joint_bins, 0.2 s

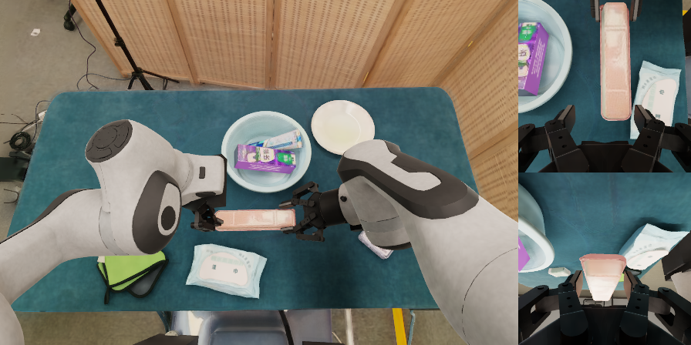R joints -21 1 23 -149 65 123 -9, 392 -84 156, -6 76 -65, -100 -8 0, 48. L joints -21 -14 2 -151 -26 141 43, 401 75 209, 2 -30 -95, -100 -6 0, 68. Camera 226 -29 856, 37 2 -93, 5 -100 0

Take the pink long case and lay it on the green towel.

129 126 129 126 131 127 129 24 128 123 129 123 126 128 132 204
